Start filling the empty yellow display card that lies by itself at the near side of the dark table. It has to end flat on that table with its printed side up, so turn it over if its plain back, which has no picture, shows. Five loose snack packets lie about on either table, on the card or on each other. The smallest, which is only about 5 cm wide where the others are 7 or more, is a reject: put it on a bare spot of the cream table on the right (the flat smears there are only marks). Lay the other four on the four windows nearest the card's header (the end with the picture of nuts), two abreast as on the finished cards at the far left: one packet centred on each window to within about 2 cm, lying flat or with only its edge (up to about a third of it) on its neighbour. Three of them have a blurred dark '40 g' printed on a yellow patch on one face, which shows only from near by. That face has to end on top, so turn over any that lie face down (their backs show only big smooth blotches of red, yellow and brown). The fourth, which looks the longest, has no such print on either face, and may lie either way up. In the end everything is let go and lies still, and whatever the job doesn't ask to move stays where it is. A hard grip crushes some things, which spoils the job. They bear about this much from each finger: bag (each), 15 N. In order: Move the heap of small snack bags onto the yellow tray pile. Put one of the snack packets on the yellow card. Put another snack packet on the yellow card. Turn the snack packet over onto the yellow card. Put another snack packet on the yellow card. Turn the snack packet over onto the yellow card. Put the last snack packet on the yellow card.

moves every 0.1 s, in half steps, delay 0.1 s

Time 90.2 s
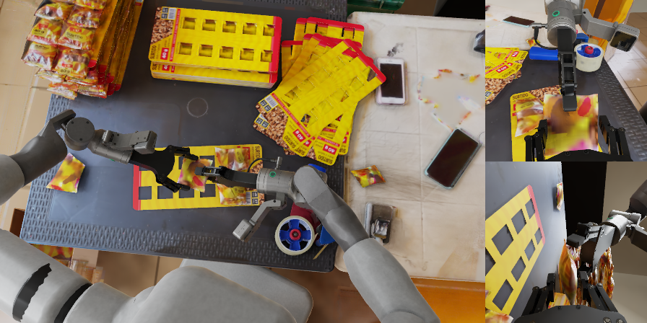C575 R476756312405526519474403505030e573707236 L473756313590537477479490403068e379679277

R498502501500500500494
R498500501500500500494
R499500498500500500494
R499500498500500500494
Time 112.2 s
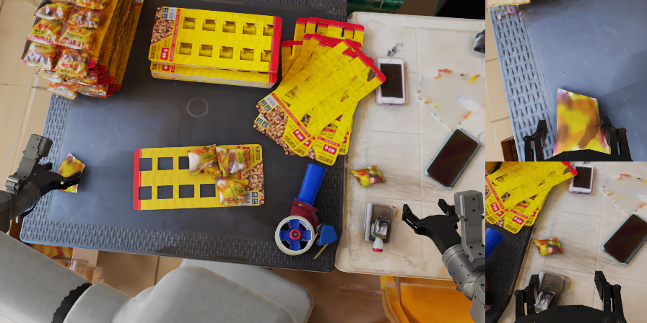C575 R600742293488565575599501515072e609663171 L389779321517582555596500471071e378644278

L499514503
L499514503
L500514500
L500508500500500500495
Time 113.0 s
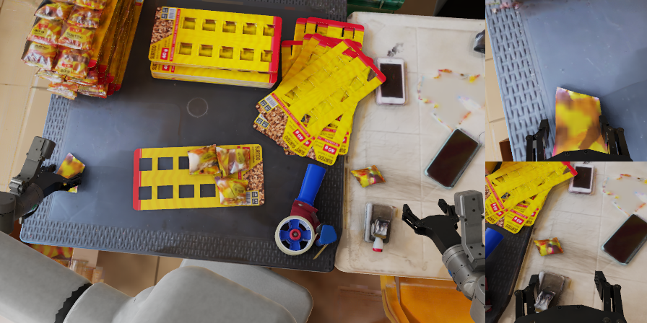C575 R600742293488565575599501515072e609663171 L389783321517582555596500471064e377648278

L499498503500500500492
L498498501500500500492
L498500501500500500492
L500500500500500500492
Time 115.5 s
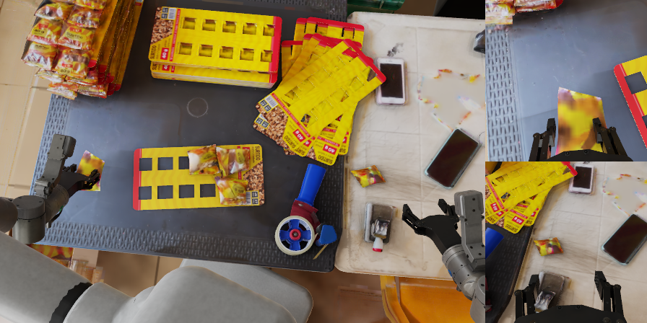C575 R600742293488565575599501515072e609663171 L407769318510580559598501481048e379638278

L562498495503492501500
L584498491503490497500
L557498497502494495500
L554500496502496495500
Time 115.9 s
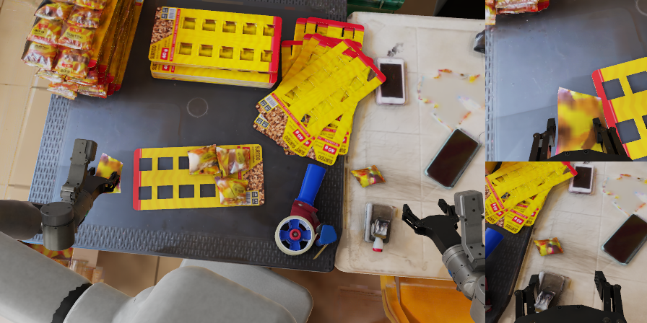C575 R600742293488565575599501515072e609663171 L419769317507579561599502487048e377645278

L562498495504492499500
L584498489503490497500
L556498495501494497500
L557498497503494497500
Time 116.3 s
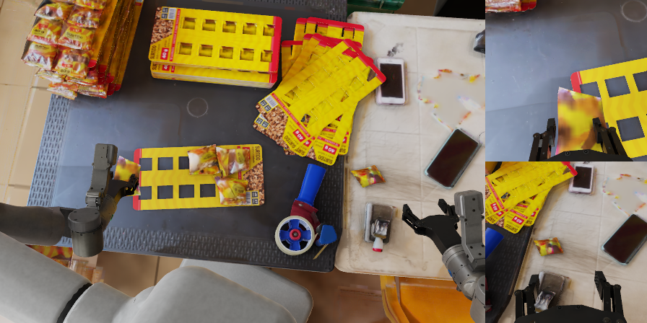C575 R600742293488565575599501515072e609663171 L430769315503578562600502493048e376657277

L563496497504492499500
L584498491502490495500
L553496499503494497500
L557498497503494497500
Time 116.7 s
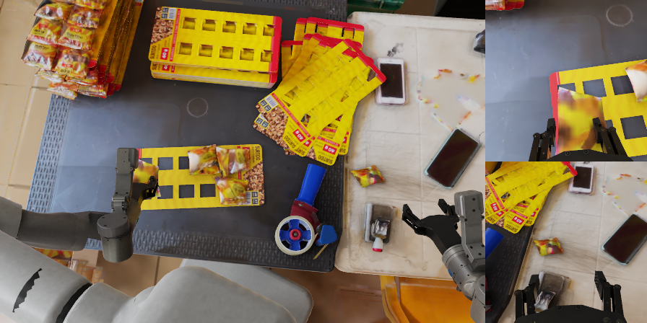C575 R600742293488565575599501515072e609663171 L441769314499578563600502499048e377672276

L563498497504492500500
L583498491502490495500
L552498497503494497500
L551498497504492499500e534634330
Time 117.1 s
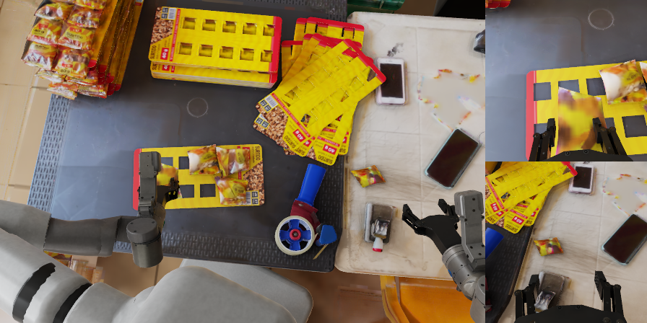C575 R600742293488565575599501515072e609663171 L454768313497576565600501504048e383691270

L556504489503488501500e586668247
L546510480497478499500e613642273
L522516480494480500500e594578362
L527514487497488499500
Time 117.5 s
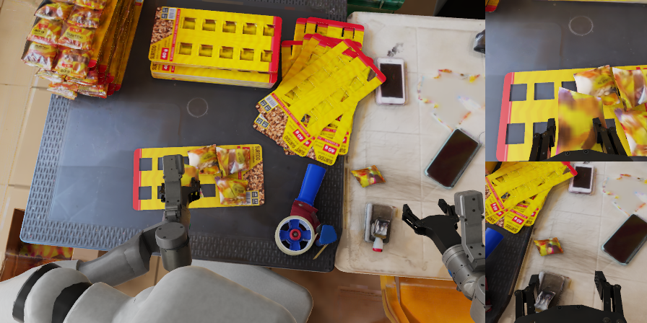C575 R600742293488565575599501515072e609663171 L465768312494574567600500509048e396715239

L531510497503494501500
L535510495502496499500e556524461
L528508495e552518458
L519508495
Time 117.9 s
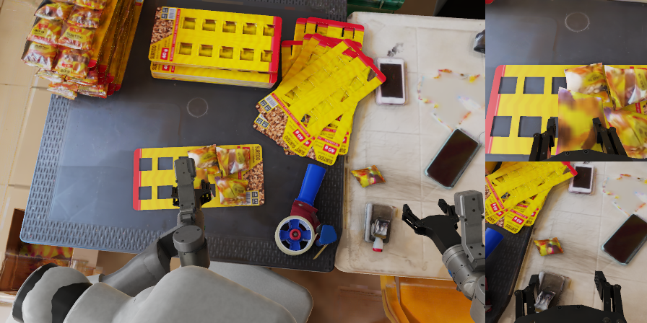C575 R600742293488565575599501515072e609663171 L471770311491574567599500514048e407721230

L514506499500496500500
L515502500e541508467
L519502499e547506456
L512508493497496499500
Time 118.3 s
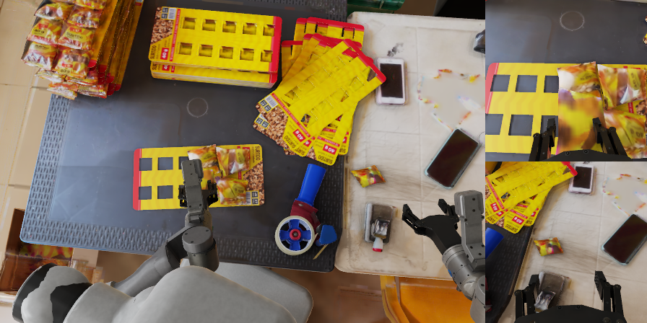C575 R600742293488565575599501515072e609663171 L475770310490573567599500515048e414722225

L509506496
L507500502e522500480
L503498503e519500482
hold
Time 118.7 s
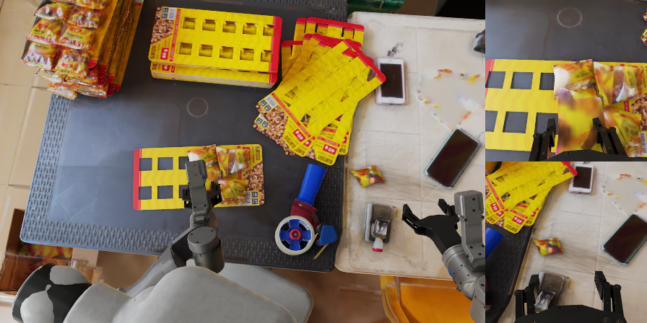C575 R600742293488565575599501515072e609663171 L476771310489574566599500517048e419723220

hold
hold
hold
L499516503
L499528503
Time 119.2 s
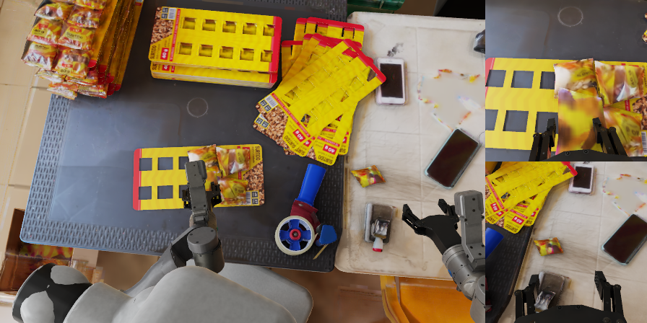C575 R600742293488565575599501515072e609663171 L476772310489574566599500517048e420723219

L496530501e511498485
L496516501e515496479
L496516495
L497516499
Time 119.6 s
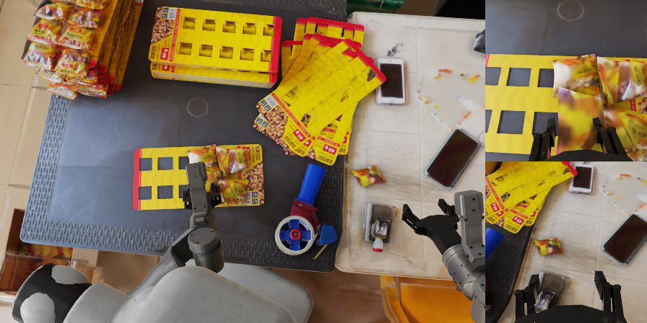C575 R600742293488565575599501515072e609663171 L476777310489574566599500517048e421722217

L500516500
L500510500
L501508502
L501510502
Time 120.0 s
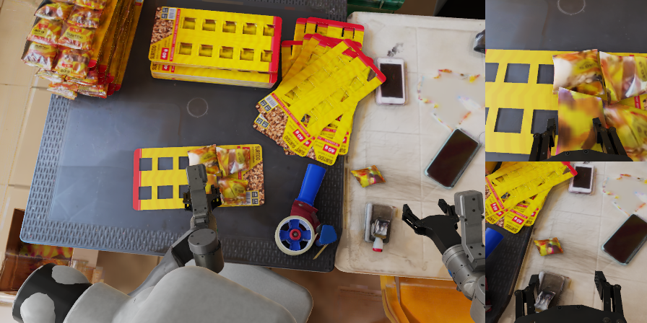C575 R600742293488565575599501515072e609663171 L476780310489574566599500517048e421722217

L499512503
L500508504
L500502504503500501514
L501500504503500501509
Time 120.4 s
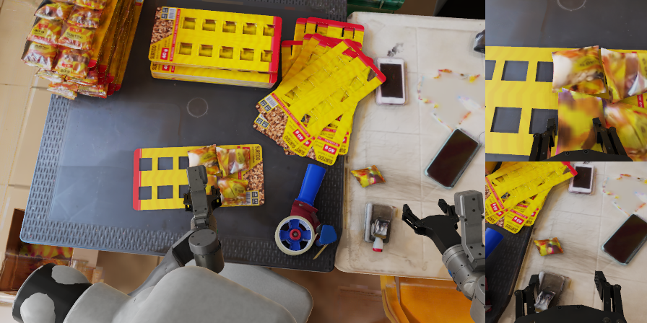C575 R600742293488565575599501515072e609663171 L476782310489574566599500517049e421722217

L501500502500500500505
hold
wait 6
L500456500
L498412501
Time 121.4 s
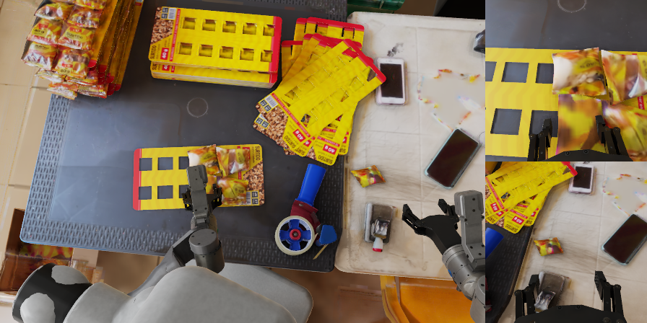C575 R600742293488565575599501515072e609663171 L475780310488574566599501517057e421722217

L492414514503512497515
L483436524505522496515e462484491
L463456536504530500510e440476500
L456468541504534500500
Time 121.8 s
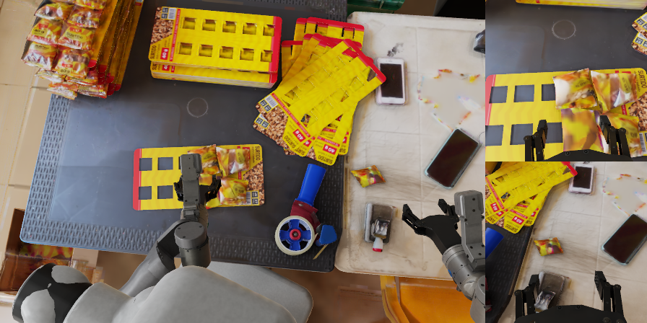C575 R600742293488565575599501515072e609663171 L474765314498573568600498505070e416720217

L449470546507534502500
L451470545507534502500
L452470547507536502500
L452470547505536502500
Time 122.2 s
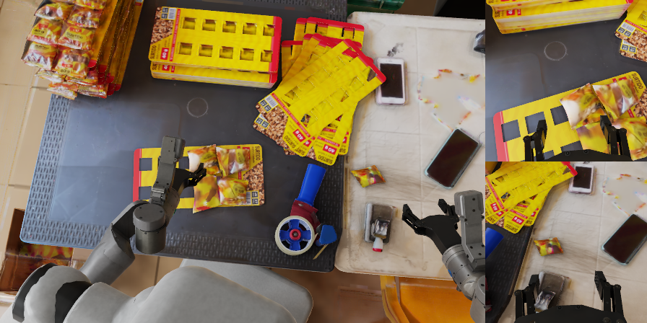C575 R600742293488565575599501515072e609663171 L467759322518570569597497478071e398712223

L449472546505534502500
L449472546507534502500
L447474546508534503500
L449476546506536504500
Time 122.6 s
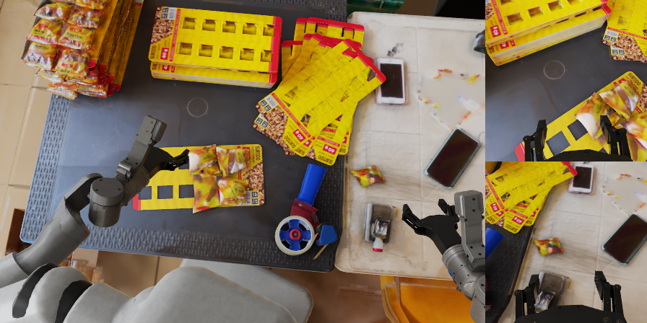C575 R600742293488565575599501515072e609663171 L460753331537567564588497452071e381698231

L465488526503520503500
L467490526503516503500
L473486524502522499500
L464484534503520503500
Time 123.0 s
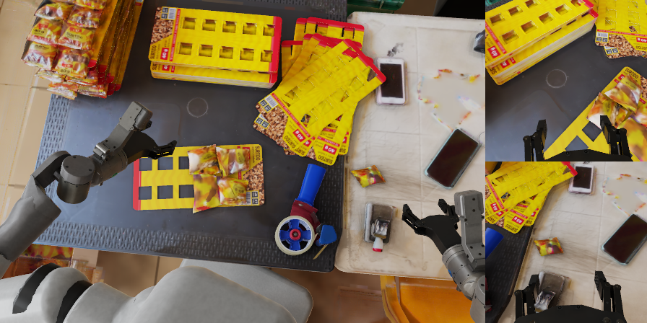C575 R600742293488565575599501515072e609663171 L454749337549565557577498436071e375688237

L475494518501510504500
L482494515503508501500
L485494512502512499500
L481494516503510501500
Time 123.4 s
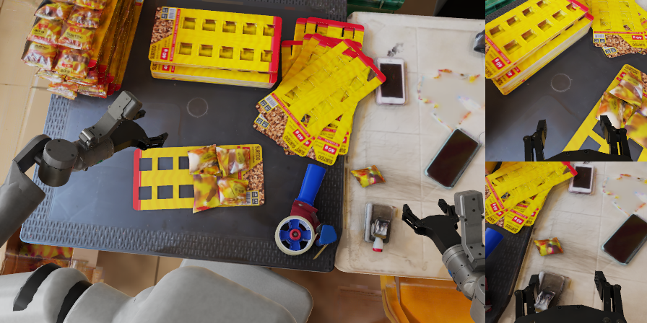C575 R600742293488565575599501515072e609663171 L451746341555565553570499429071e372683240

L484496513501508502500
L485496512501508502500
L485496512503508501500
L485496510503506501500
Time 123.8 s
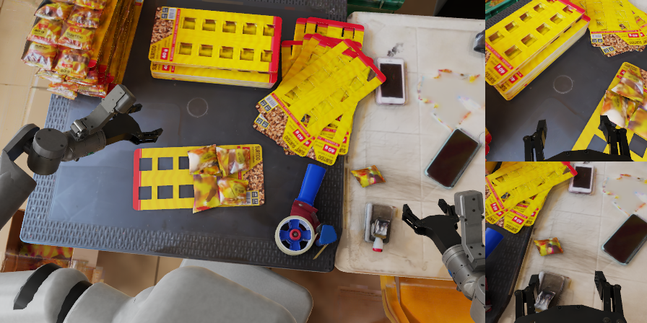C575 R600742293488565575599501515072e609663171 L448745343559564550565499424071e372681243

L487498510501506502500
L491500506
L495502504
hold
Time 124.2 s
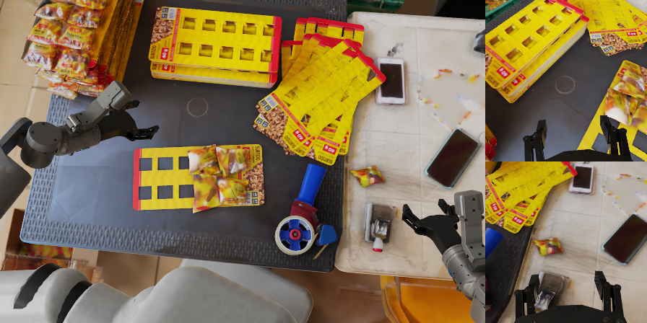C575 R600742293488565575599501515072e609663171 L447744344560564548563500422071e371680244

hold
hold
hold
hold
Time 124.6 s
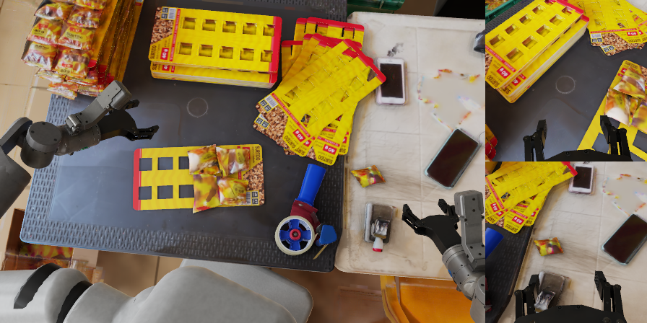C575 R600742293488565575599501515072e609663171 L447744345560564548563500422071e371680244

hold
hold
hold
hold
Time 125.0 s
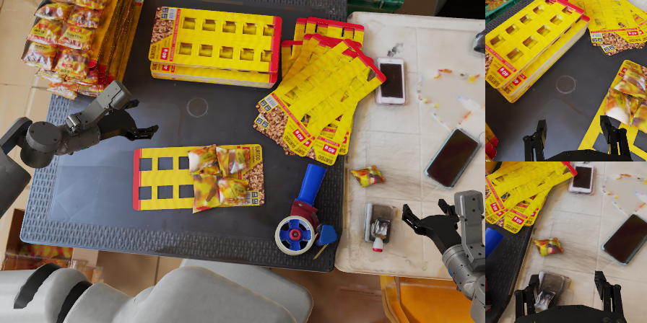C575 R600742293488565575599501515072e609663171 L447744345560564548563500422071e371680244

hold
hold
hold
hold
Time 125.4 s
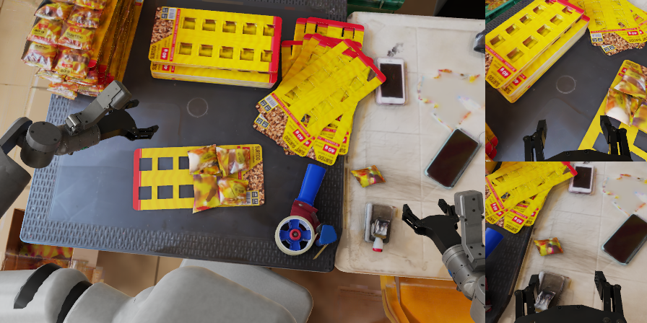C575 R600742293488565575599501515072e609663171 L447744345560564548563500422071e371680244

done
